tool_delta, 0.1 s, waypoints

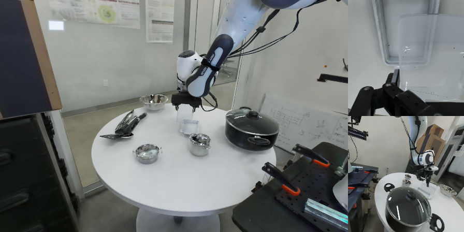R 73 394 877, 5 93 36, -99 -1 17, 80. Camera 499, 1 44 90, 100 -2 0

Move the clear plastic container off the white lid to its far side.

R489541511501503499460
